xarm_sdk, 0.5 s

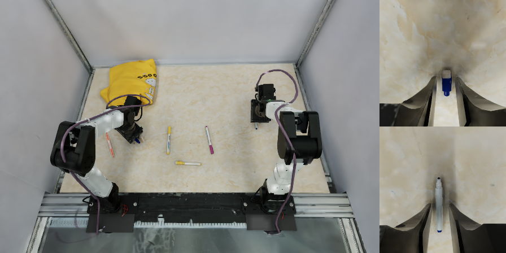R 380 -311 17, 50 -4 -87, -6 -100 1, 25. L 291 255 16, 23 25 -94, 76 -65 1, 24. Camera -186 -51 941, 50 5 -86, 1 -100 -5
right.set_servo_cartesian([380.1, -311.4, 17.4, 179.5, -29.8, -3.0])
right.set_gripper_position(241)
left.set_servo_cartesian([291.0, 254.5, 16.3, 179.6, -20.0, 49.4])
left.set_gripper_position(233)

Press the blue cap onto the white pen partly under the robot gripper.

right.set_servo_cartesian([378.6, -311.6, 14.5, 179.5, -29.3, -3.1])
right.set_gripper_position(0)
left.set_servo_cartesian([290.2, 255.5, 14.3, 180.1, -20.0, 49.7])
left.set_gripper_position(0)
